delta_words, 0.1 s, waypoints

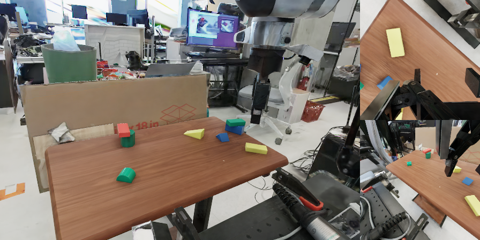R 205 203 522, 2 100 -6, -31 -5 -95, 60. Camera 339, 3 40 92, 100 -8 0

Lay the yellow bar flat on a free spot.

R right 23 down 31 away 40 tipaway 1 ccw 1 tipleft 1 close 1
